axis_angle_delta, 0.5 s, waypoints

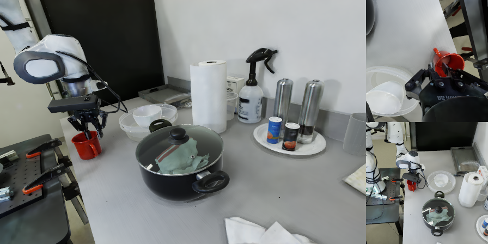R 330 16 76, -2 1 -100, -86 51 2, 35. Camera 256 -669 390, 52 74 -44, 79 -61 -9

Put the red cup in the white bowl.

position: 0.6 0.2 -0.8; rotation: 0.41 0.52 0.75 1.1; gripper: 0.0
